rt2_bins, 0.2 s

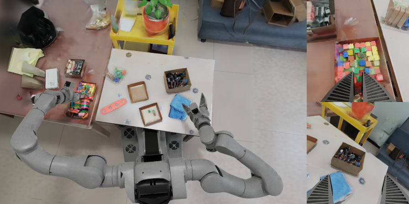R 378 -266 248, 79 0 -61, 30 -88 38, 119. L 542 466 65, 39 -15 -91, -35 -94 0, 17. Camera 31 -15 1329, 31 -1 -95, -8 -100 -1

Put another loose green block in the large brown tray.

0 128 128 128 128 128 128 1 132 127 127 127 128 123 215
